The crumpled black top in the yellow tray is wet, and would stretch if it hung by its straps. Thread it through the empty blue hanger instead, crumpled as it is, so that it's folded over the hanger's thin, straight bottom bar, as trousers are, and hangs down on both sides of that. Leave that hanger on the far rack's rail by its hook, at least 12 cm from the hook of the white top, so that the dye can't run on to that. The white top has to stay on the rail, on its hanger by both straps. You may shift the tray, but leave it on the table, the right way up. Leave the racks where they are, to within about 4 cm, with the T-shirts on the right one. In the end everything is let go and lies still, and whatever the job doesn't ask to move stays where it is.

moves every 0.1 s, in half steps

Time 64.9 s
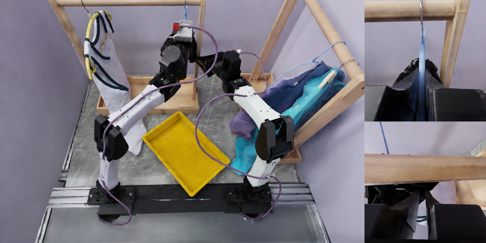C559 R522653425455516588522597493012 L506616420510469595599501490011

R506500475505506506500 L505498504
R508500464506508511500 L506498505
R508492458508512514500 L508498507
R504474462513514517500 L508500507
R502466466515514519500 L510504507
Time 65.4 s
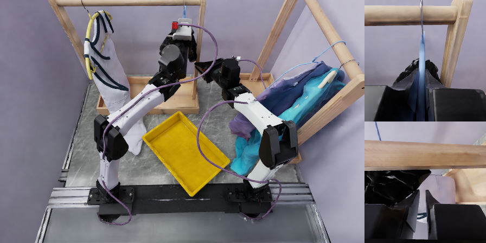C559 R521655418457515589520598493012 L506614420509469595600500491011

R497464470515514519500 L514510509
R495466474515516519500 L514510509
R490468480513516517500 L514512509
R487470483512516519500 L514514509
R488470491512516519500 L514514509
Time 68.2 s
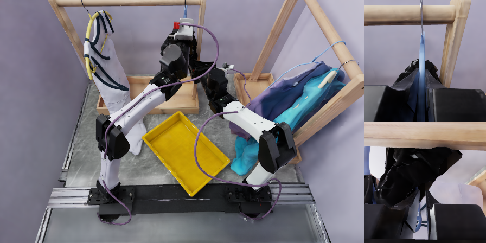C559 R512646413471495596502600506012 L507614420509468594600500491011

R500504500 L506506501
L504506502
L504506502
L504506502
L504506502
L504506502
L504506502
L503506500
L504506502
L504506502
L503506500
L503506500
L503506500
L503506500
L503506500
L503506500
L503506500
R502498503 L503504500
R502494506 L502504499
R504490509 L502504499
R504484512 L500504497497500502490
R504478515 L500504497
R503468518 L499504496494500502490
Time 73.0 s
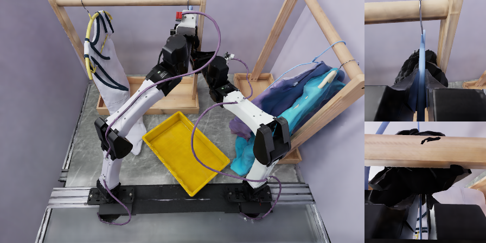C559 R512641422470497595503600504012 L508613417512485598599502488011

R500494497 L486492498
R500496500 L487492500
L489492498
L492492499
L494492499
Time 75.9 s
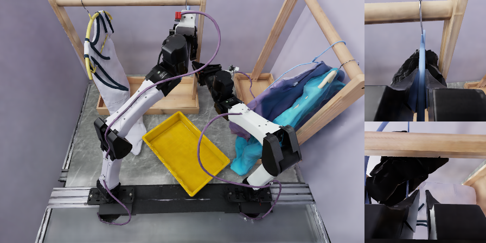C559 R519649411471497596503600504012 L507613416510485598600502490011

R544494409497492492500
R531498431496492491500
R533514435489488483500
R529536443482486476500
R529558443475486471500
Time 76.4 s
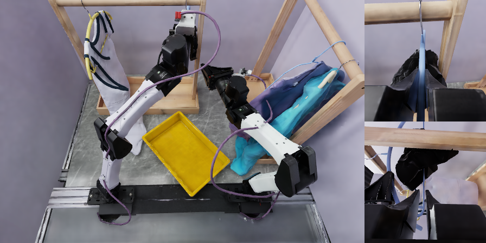C559 R527640399469495595504600507012 L507613416510484598600502490011

R516556455479488476500
R512554456480486477500
R509558463480486477500
R511562464480488477500
R511554464483490481500
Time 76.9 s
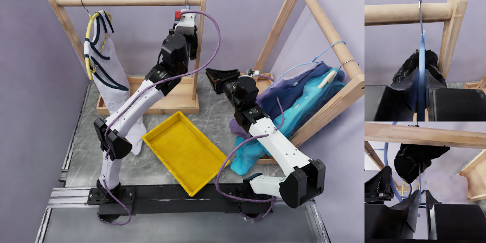C559 R531640393466502594511599502012 L507612416510484598600501490011

R509548466484490482500
R506548468485490484500
R507548472485490484500
R507544472486490485500
R507542472486490485500
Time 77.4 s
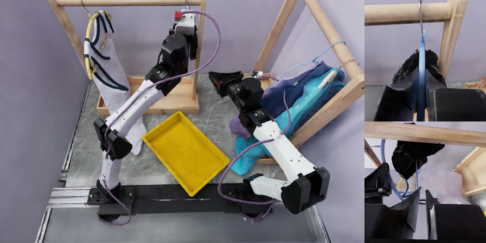C559 R533641390464506593515599499012 L507612416510484598600501490011

R502540476489492486500
R497536480492492489500
R495534484493494490500
R497534487491494492500
R497534487491494492500
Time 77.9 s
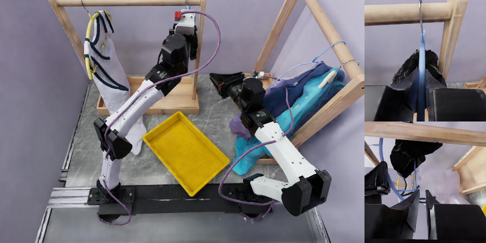C559 R534642388463508592517599498012 L507612416510484598600501490011

R497534487491494492500
R496530488494496492500
R497524492495496494500
R499516498
R501506502
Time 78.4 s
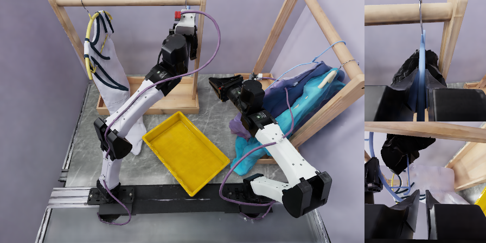C559 R534646386461513591521598496012 L507612416510484598600501490011

hold
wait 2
L500500500500500503490
L500496500499500506490
L504494502501500512490
L508498504502500519490
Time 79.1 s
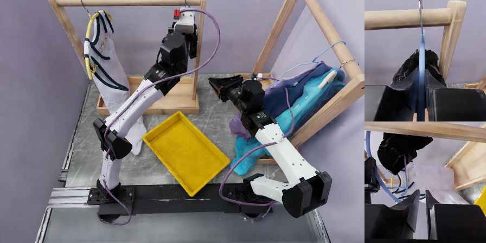C559 R534646386460513591521598496012 L506610416510483598600502490011

L513508507501500524490
L519508508502500526490
L520508507504502525490
L522508509503502523490
L522510506503504520490
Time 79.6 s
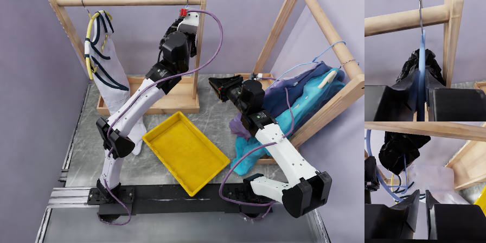C559 R534646386460513591521598496012 L507610417510484598599514492011

L522512503502504516490
L521514501501504512490
L521518501500504510490
L521518501500506507490
L521518501499506506490
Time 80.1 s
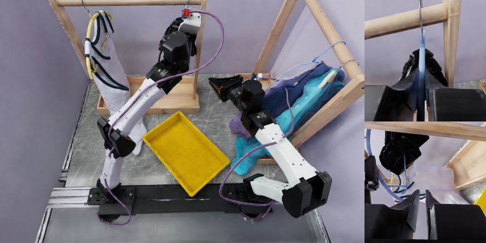C559 R534646386460513591521598495012 L507610417510483598598518493011

L523518500499506506490
L521518501499506506490
L521518501499506506490
L521518501499504506490
L520518500499504506490
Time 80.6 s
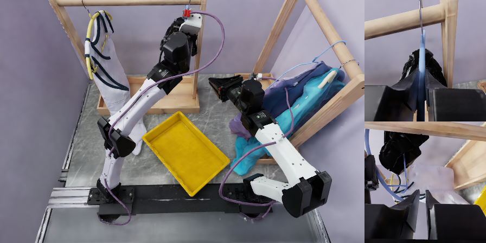C559 R534646387460513591521598495012 L508610417512482598598518492011

L514518499
L507518502
L500512503
L497510502
L497510502
L498510501
L497510502
L497508502
L498510501
L498510501
L498508501
L498508501
L498508501
L498508501
L498508501
L498508501
L498508501
L498508501
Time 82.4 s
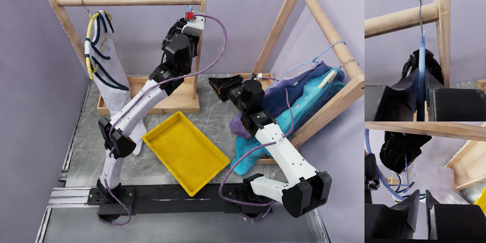C559 R534646387460513591521598496012 L510612417513482597598519490011

R500500500498502501540 L498508501497500502514
R500500500500502500540 L498508501
R500500500500500500531 L498508501
R500500500500500500505 L497490500504500495492
L499480498508500491491
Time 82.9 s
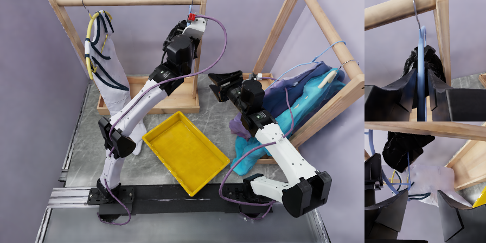C559 R534646387460513591521598495055 L510615417514487598597524489019

L499478498508500491493
L499480498508500491500
L499482498507500492500
L499488498504500495500
L499490498503500498507
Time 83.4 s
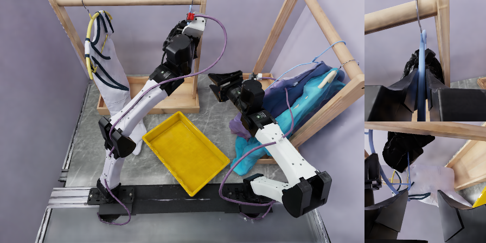C559 R534646387460513591521598495055 L510613417514484598597521490016

L497494500502500499507
L499496498502500499506
hold
hold
hold
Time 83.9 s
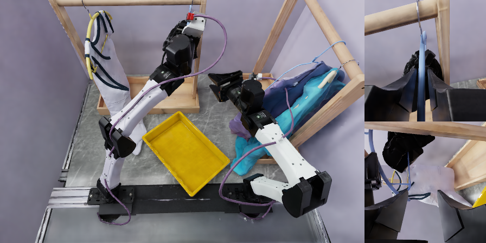C559 R534646387460513591521598495055 L510613418513483598597520490022

L497498500500500500534
L499498498500500500534
L499498498500500500524
hold
hold
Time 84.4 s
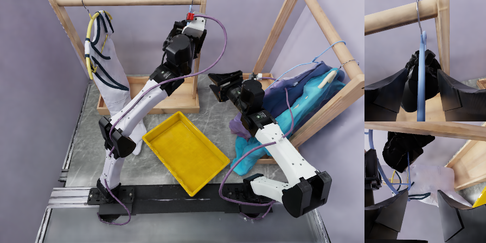C559 R534646387460513591521598495055 L510613418513483598597520490056

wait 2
L496498478496500498500
L493498458494500495500
L488496438491500492500
L491490426492502489500
L490490424490502487500
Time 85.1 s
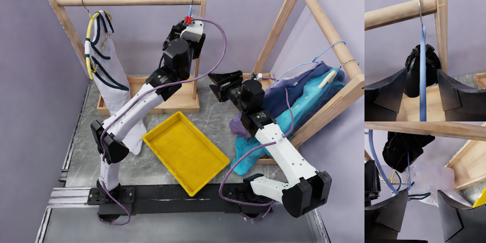C559 R534646387460513591521598495055 L509612409514486598598518488056

L488500428489500488500
L489512426486502488500
L489522420484506489500
L488524416483510491500
L487518414486512491500
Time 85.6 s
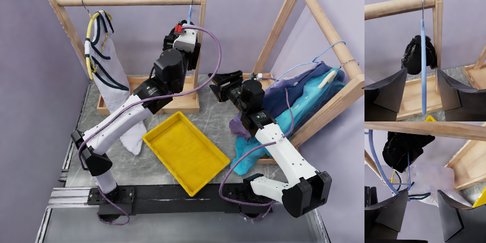C559 R534646387460513591521598495055 L506611392518491598598511483056

L486514423487512490500
L494518449490510493500
L501524462489508496500
L507530470489508498500
L511538469488508501500
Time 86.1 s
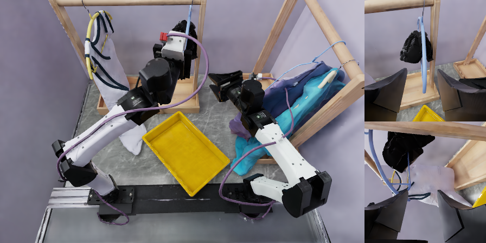C559 R534646387460513591521598495055 L502610381524492597597504477056

L510532470491508502500
L506522475493506500500
L505518481494506499500
L508518484494504499500
L511522484493504500500
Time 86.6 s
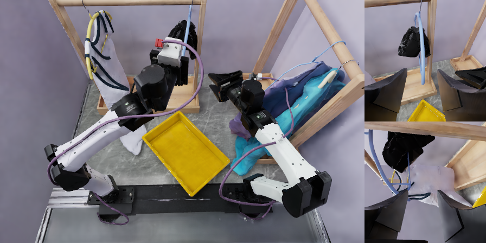C559 R534646387460513591521598495055 L501611376527493596596502473056

L512522483493506500500
L512522486491504502500
L510522493492502503500
L510520497495502504500
L511520502495502504500
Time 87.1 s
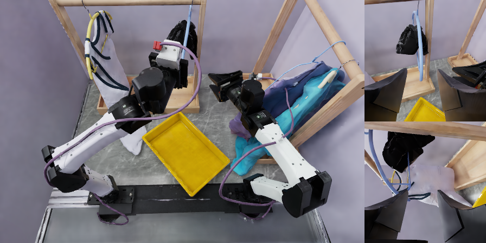C559 R534646387460513591521598495055 L501611373528494596596501471056

L511520502
L512516503
L512516503
L512516503
L512514503
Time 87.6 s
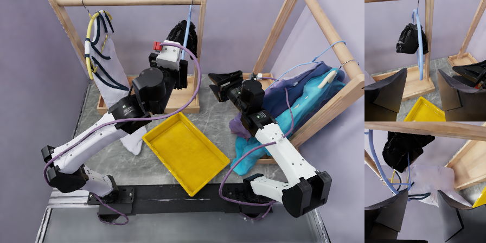C559 R534646387460513591521598495055 L501612373529495596596500471056

L512512503
L510510503
L510508503
L508506504
L504502502
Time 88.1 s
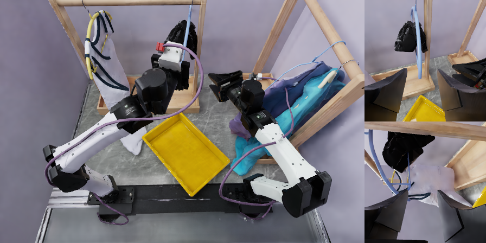C559 R534646387460513591521598495055 L502614373529496596596502471056

hold
L499496498
L497494500
L497494500
L497494500
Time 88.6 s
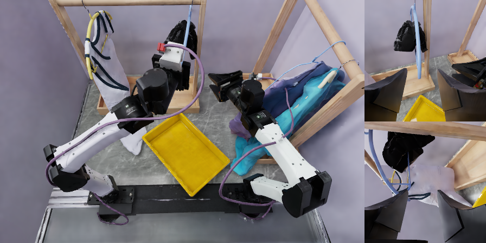C559 R534646387460513591521598495055 L502614373529497596596502471056

L497494500
L497496500
L497496500
L497496500
L499496498
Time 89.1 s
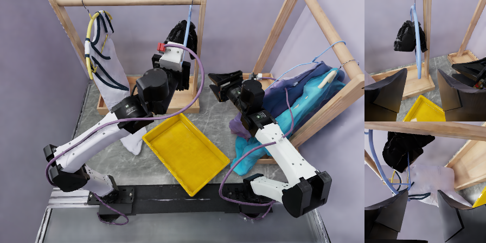C559 R534646387460513591521598495055 L502614373529497596596502471056

L497496500
L497496500
L499496498
L499496498
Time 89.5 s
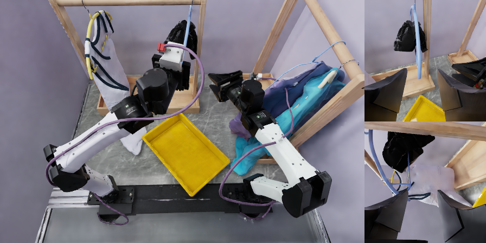C559 R534646387460513591521598495055 L502614373529497596596502471056

L497496500
L497496500
L499496498
L499496498
L497496500
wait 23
done
